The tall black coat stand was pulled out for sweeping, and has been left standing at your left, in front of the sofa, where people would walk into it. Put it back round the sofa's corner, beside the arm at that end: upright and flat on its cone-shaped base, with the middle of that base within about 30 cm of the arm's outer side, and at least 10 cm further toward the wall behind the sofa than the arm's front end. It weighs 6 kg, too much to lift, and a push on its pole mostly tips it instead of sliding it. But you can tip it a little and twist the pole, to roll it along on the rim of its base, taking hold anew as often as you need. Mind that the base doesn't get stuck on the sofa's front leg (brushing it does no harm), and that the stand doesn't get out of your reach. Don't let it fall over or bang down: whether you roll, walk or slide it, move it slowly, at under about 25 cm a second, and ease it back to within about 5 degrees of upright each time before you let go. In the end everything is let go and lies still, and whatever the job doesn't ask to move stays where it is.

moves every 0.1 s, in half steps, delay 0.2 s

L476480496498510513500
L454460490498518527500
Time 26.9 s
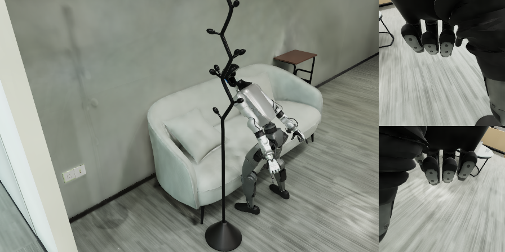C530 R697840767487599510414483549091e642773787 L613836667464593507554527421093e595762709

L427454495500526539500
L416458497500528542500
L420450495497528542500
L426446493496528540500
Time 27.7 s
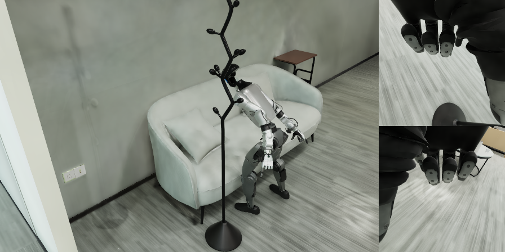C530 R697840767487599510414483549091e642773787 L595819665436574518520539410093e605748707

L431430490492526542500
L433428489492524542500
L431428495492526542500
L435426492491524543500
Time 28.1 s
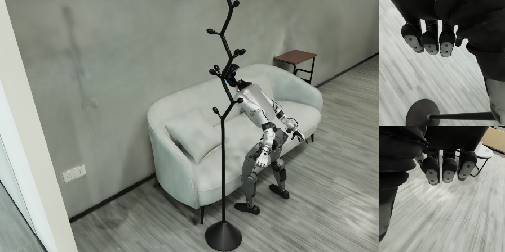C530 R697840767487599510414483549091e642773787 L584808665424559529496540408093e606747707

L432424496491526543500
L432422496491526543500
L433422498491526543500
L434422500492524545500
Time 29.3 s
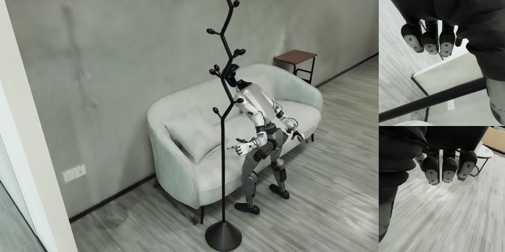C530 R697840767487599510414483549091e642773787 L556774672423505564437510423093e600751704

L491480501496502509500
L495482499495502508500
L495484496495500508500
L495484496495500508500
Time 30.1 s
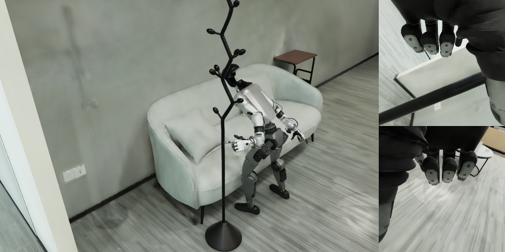C530 R697840767487599510414483549091e642773787 L552768673426499568432500426093e599751703

hold
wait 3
L475500517500498500500
L450500533502494499500
L450508542
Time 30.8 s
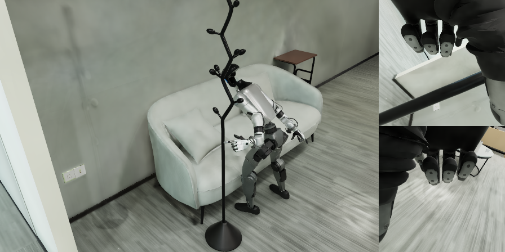C530 R697840767487599510414483549091e642773787 L552767673426498567433499426093e599751703

L447510544502498496462
L441510542501496497462
L453508538501498497485
L474506523501500497460
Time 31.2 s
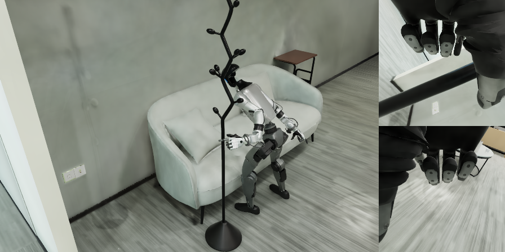C530 R697840767487599510414483549091e642773787 L543767678424498565435499424062e602746703

L493506509501500497460
L499504505499502498474
L499504505499502498489
L499504505499502498492
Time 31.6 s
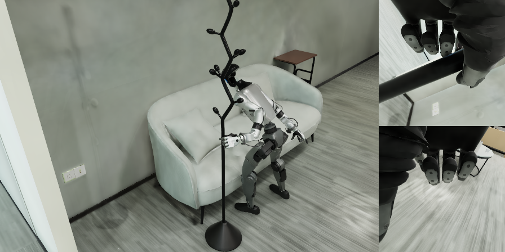C530 R697840767487599510414483549091e642773787 L538767681423498563437500423011e603744703

L499504505499502498492
L499504505499502498493
L499504487501494497493
L498502469502486499493
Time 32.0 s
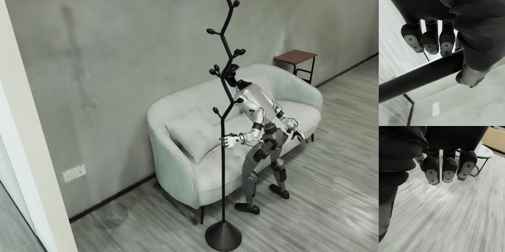C530 R697840767487599510414483549091e642773787 L538767681422498563437499422010e603744703

L500500453502488499493
L501496439502488499493
L508494428502486499493
L514494422502484499493
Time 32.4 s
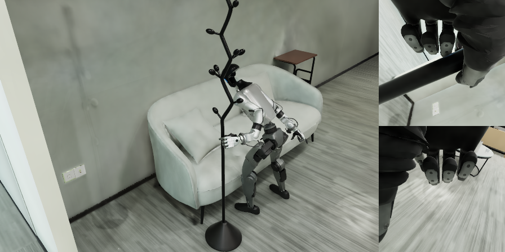C530 R697840767487599510414483549091e642773787 L538767680423499564436499423010e602745702

L517494420502482499493
L519494419502482499493
L515496424502476499493
L507496426502470499493
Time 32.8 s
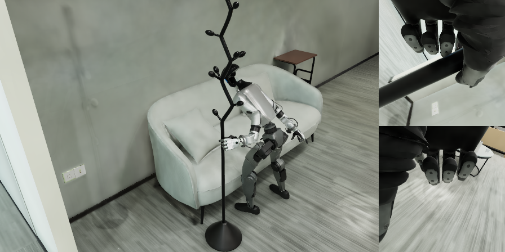C530 R697840767487599510414483549091e642773787 L537766673425498567434498425009e597747700

L497498437503460498494
L488500444503454498494
L476502449503448498494
L468504451502444499494
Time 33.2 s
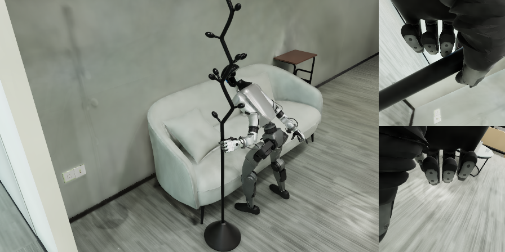C530 R697840767487599510414483549091e642773787 L535765666420499560440498420009e593748698

L464504452502442499494
L466504448502440499494
L471504448502442499494
L474506448502442499494
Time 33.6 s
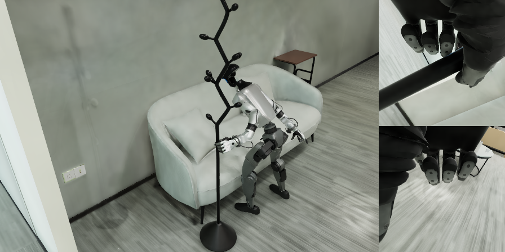C530 R697840767487599510414483549091e642773787 L524765661407499536464500407009e593743696

L476506452501442497494
L477506451501442497494
L481506449502440499494
L482504448500440500494
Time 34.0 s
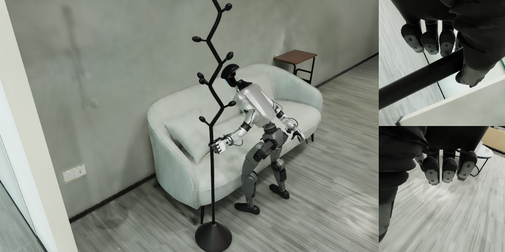C530 R697840767487599510414483549091e642773787 L516765658401499516484500401009e589742694

L483504452501442497494
L484504454501444497494
L485504455501446497494
L490506452501444497494
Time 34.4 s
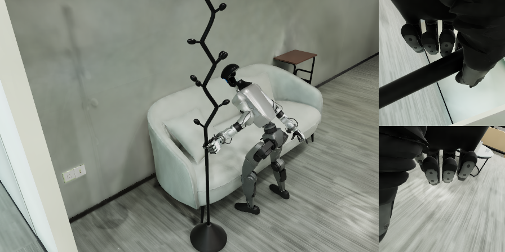C530 R697840767487599510414483549091e642773787 L507765653401499490510500401009e579744692

L494504455499446498494
L499504459499452498494
L502504464499458498494
L509504472499472498494
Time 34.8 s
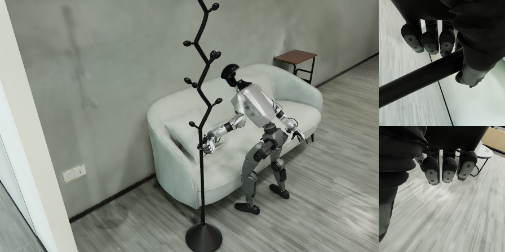C530 R697840767487599510414483549091e642773787 L500766649406500466534500406009e568747693

L511504475499476498494
L507504480499478498494
L504506479499476498494
L508504479499476498494
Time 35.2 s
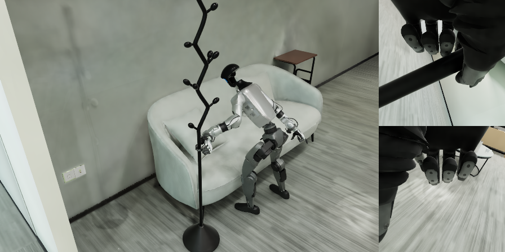C530 R697840767487599510414483549091e642773787 L498766646411500454546500411009e561749695

L508504481499478498494
L504504484499480498494
L508506486499484498494
L513504487499488498494
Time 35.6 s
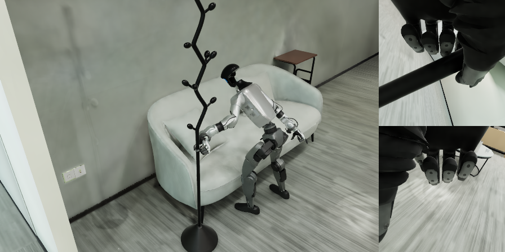C530 R697840767487599510414483549091e642773787 L496766644416500446554500416009e555750698

L513504490499492498494
L512506493499494498494
L512506493499494498494
L512506493499494498494
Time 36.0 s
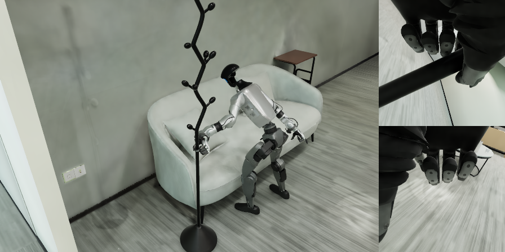C530 R697840767487599510414483549091e642773787 L495766643418500443557500418009e553750699

L512506493499494498494
L514506492499494498494
L514506492499494498494
L514506492500494500494
L514506492500494500494
L512504493499494498494
L514506492499494498494
L509506499499494498494
L505506509499494498494
L502508527499494498494
L500510539500494500494
L498510548
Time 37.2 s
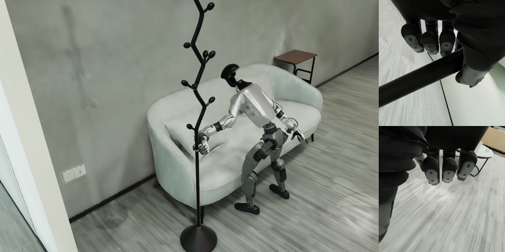C530 R697840767487599510414483549091e642773787 L495766645418500443557500418009e552751699

L498510548
L490510550503498501494
L483508550503502501494
L495506543
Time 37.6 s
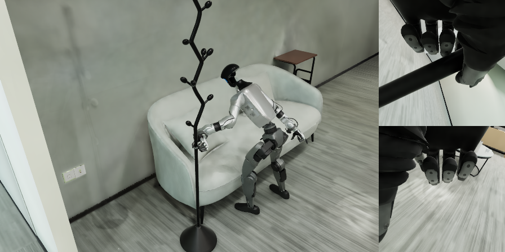C530 R697840767487599510414483549091e642773787 L493767653418499443557497418009e553753700

L508500540504498502494
L519494543504496502494
L516492554
L513496560
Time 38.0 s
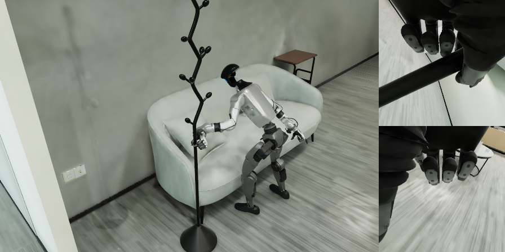C530 R697840767487599510414483549091e642773787 L494767660418500443557497418009e555762706

L509492562
L500494558504508502494
L488498554504514502494
L467498550504524502494e494516529
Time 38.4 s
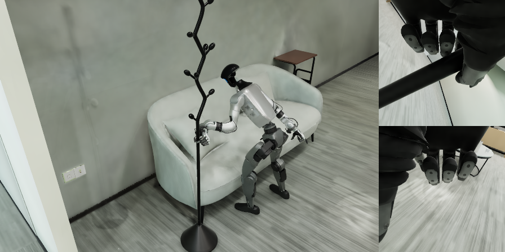C530 R697840767487599510414483549091e642773787 L498765667419500441559497419009e557769713

L453500547504532502494e490512527
L438500549505540504494
L432500550505546504494
L436500552505544504494
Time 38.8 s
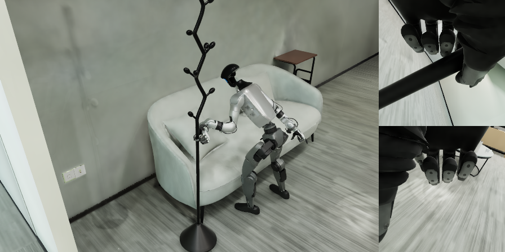C530 R697840767487599510414483549091e642773787 L495765672414501449551497414009e557772716

L437500554505542504494
L443500541505536504494
L451500527506528506494
L459502506506518506494e484494500
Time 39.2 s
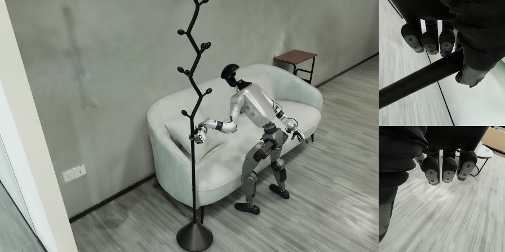C530 R697840767487599510414483549091e642773787 L488765677406502467533496406009e558771714

L464504491506512506494
L465506481506510506494
L466506483504508507494
L472506496503508505494
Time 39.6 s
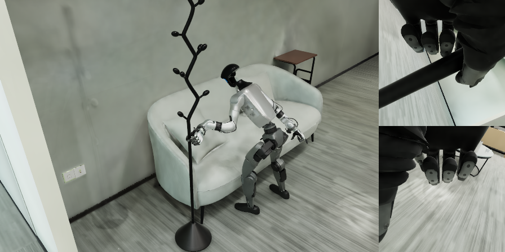C530 R697840767487599510414483549091e642773787 L483766673404503473527498404009e556769712

L477504500503508505494
L478504502503508505494
L479504501503506505494
L485506498
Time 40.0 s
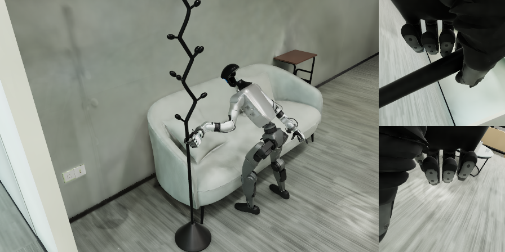C530 R697840767487599510414483549091e642773787 L480767670403502476524498403009e554767711

L489506497
L492504495
L498506492504498502494
L499506491
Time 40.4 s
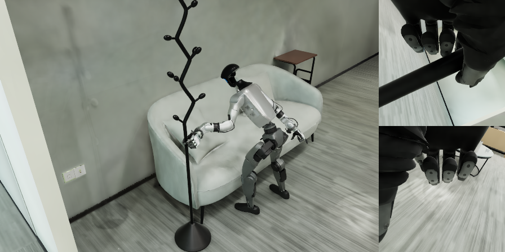C530 R697840767487599510414483549091e642773787 L478767668403501477523497403009e552765711

L500506493
L499506498
L498506501
L499506503
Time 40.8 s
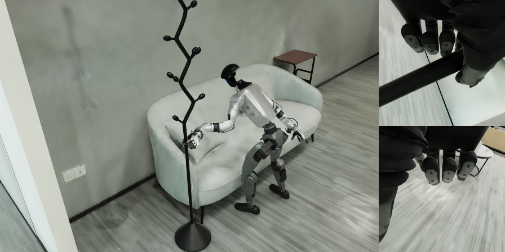C530 R697840767487599510414483549091e642773787 L478767667403500477523498403009e552765710

L499506503
L499506503
L499508503
L499508503
L499506503
L499508503
L499508503
L499508503
L499508503
L503506505
L507506508
L511506519504496500494
L512508528504496500494
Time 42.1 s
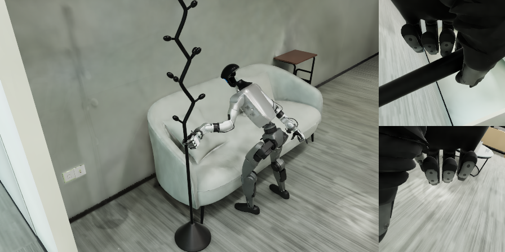C530 R697840767487599510414483549091e642773787 L478767667403500477523498403009e552765710

L518504534504498500494
L526500536504498500494
L530496543
L527498549
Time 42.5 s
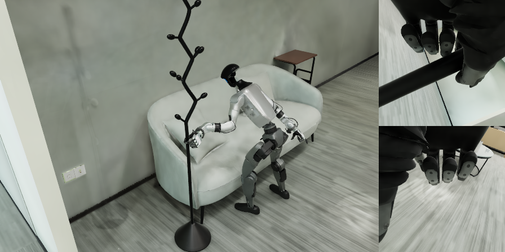C530 R697840767487599510414483549091e642773787 L481767670403499476524497403009e555768711

L527498549506502499494
L527496549
L527500537504496500494
L527498526504492502494
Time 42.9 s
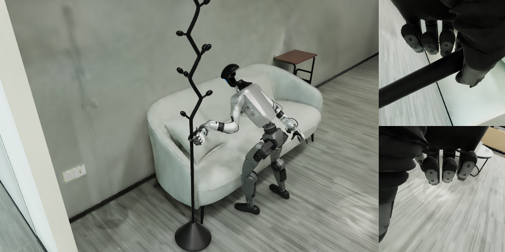C530 R697840767487599510414483549091e642773787 L488766676403500475525497403009e560770712

L516502507504488502494
L505504490504486500494
L488508479504490500494
L476510475503494501494
